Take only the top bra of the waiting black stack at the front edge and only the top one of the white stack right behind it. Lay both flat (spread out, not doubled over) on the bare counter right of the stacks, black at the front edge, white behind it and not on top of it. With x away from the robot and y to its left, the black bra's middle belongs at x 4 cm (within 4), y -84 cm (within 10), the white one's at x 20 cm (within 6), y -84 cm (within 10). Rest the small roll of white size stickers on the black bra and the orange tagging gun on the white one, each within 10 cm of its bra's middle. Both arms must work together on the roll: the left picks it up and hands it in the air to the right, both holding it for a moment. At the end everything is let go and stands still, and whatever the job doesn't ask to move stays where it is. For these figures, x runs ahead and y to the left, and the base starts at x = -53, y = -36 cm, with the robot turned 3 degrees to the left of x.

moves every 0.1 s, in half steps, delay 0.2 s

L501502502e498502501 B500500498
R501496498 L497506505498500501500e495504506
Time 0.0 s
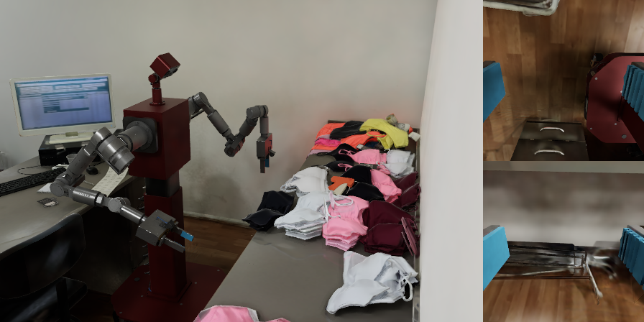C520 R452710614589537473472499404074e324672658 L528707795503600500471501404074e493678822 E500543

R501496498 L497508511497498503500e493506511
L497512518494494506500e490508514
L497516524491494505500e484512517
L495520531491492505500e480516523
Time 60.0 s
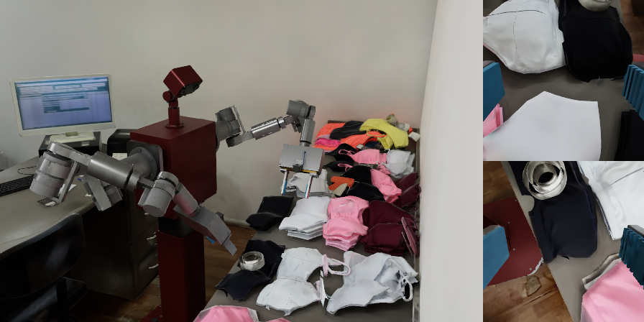C520 R488666538541582540570500428075e395585502 L551662617483583447406501533075e557611721 E500543

L655534631506436490500e490544608
L659536657506428490500e477550618
L652534682503424489500e463552622
L637530700502420487500e447554622
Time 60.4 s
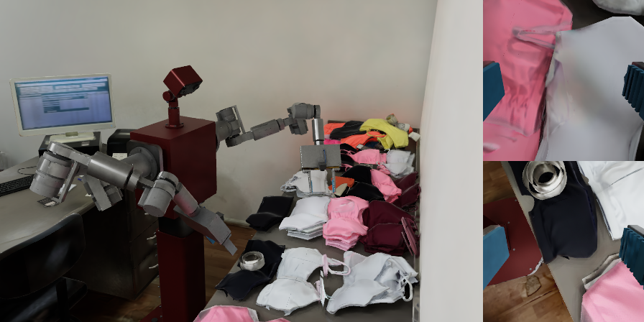C520 R488666538541582540570500428075e395585502 L582670644513585449401507487075e555620742 E500543

L616524710500420484500e436552615
L590516710499424482500e427548604
L566508701497428483500e424540587
L543502682498438485500e426534572
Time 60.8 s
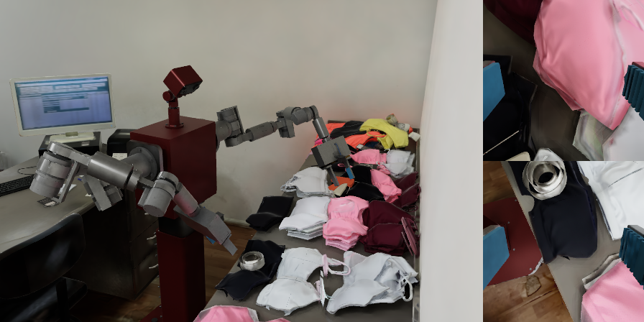C520 R488666538541582540570500428075e395585501 L607675687547582467426516434075e543630764 E500543

L524498653498448485500e435526555
L512496614497462488500e448518538
L505496567500478493500e468510521
L501498525501492497500e490502506
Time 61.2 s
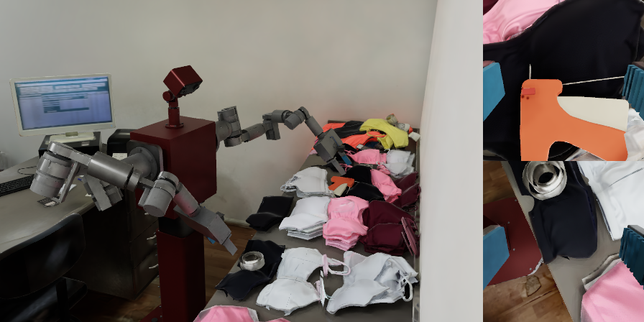C520 R488666538541582540570500428075e395585501 L613675719565575488459521411075e530636777 E500543

L500498504
hold
hold
hold
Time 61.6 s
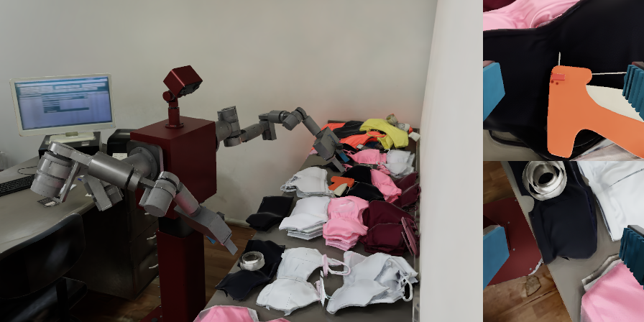C520 R488666538541582540570500428075e395585501 L613674723566575490463521410075e527637779 E500543

L504512500500500500492
L506522499500500500492
L507528500
L509528499
L509526499
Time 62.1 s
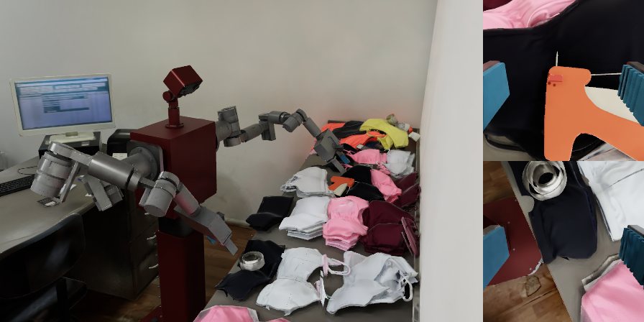C520 R488666538541582540570500428075e395585501 L614678722566574490462521410069e527637779 E500543

L509526499
L509526499
L509526499500502500500
L510526501
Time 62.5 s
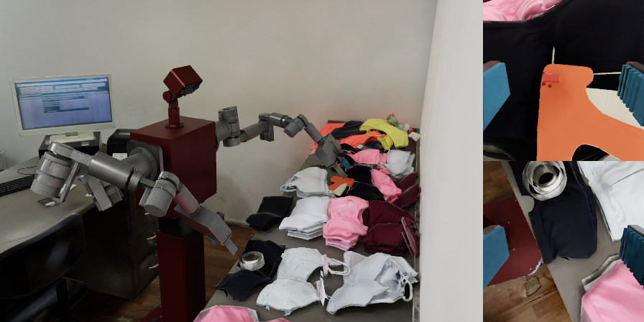C520 R488666538541582540570500428075e395585501 L616683722566574490462521410069e527637779 E500543

L509526499
L511524498
L511520498
L511516498
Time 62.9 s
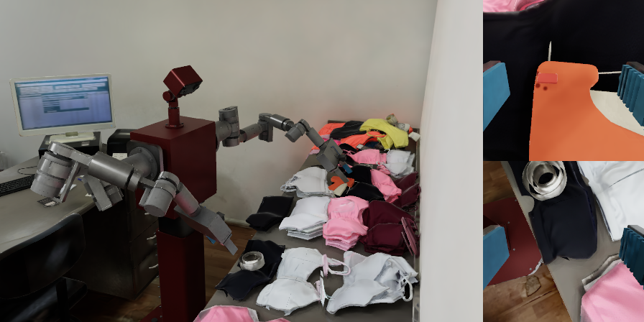C520 R488666538541582540570500428075e395585501 L618688722566574489462521410069e527637779 E500543

L511516498
L511514498
L509512499
L506510499
